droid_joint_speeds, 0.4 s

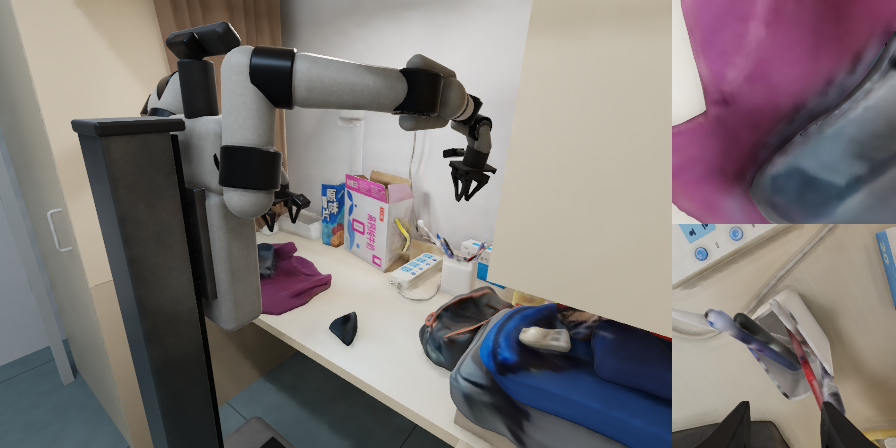R joints -78 41 -64 -63 18 40 -75, 549 -282 273, 6 20 -98, 86 -51 -5, 26. L joints -55 72 -74 -141 -7 59 -58, 313 182 150, 3 1 -100, -100 -1 -3, 89. Camera -359 -616 526, 71 61 -34, 65 -76 0

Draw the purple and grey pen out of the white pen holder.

[0.31, -0.10, 0.27, 0.62, -0.32, -0.43, -0.13, 0.72, 0.00, 0.00, 0.00, 0.00, 0.00, 0.00, 0.00, 0.01]
